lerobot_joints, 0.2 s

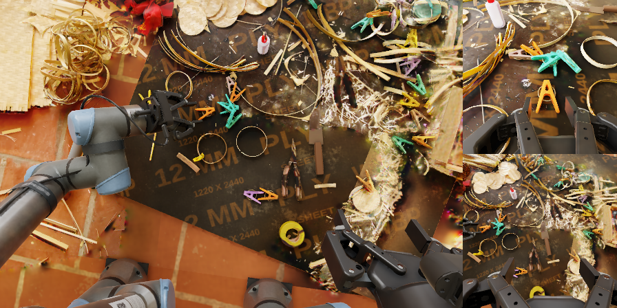R joints -72 -54 -110 -79 81 15, 374 -287 422, 48 -1 -88, -1 -100 1, 88. L joints -74 -112 -128 -21 46 78, 550 53 35, 29 -64 -71, -91 -40 -1, 50. Camera 438 -109 763, 0 6 -100, 11 -99 -6
{"right_j1.pos": -72.0, "right_j2.pos": -54.4, "right_j3.pos": -109.7, "right_j4.pos": -78.6, "right_j5.pos": 81.2, "right_j6.pos": 15.4, "right_grip.pos": 100, "left_j1.pos": -74.2, "left_j2.pos": -112.3, "left_j3.pos": -128.0, "left_j4.pos": -21.2, "left_j5.pos": 45.6, "left_j6.pos": 77.9, "left_grip.pos": 57}

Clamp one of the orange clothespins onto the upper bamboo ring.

{"right_j1.pos": -72.0, "right_j2.pos": -54.4, "right_j3.pos": -109.7, "right_j4.pos": -78.6, "right_j5.pos": 81.2, "right_j6.pos": 15.4, "right_grip.pos": 100, "left_j1.pos": -74.4, "left_j2.pos": -114.3, "left_j3.pos": -127.7, "left_j4.pos": -20.4, "left_j5.pos": 45.9, "left_j6.pos": 78.6, "left_grip.pos": 57}
